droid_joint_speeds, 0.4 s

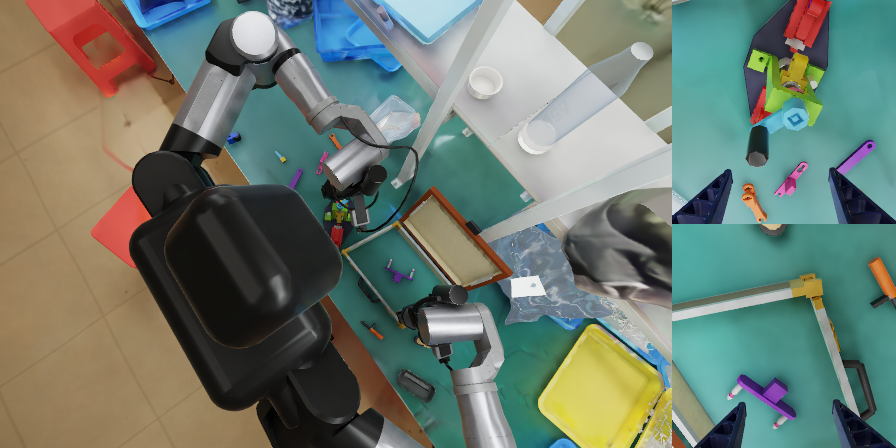R joints -56 -86 62 -129 -79 69 77, 271 -254 155, 0 0 -100, -96 29 0, 54. L joints -100 54 -85 -117 94 79 114, 296 103 215, -3 5 -100, -93 35 5, 61. Camera 118 -109 1044, 13 19 -97, 81 -58 0

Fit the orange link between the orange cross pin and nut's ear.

[0.00, 0.00, 0.00, 0.00, 0.00, 0.00, 0.00, 0.48, 0.12, 0.07, 0.07, -0.24, -0.20, -0.07, 0.62, 0.40]
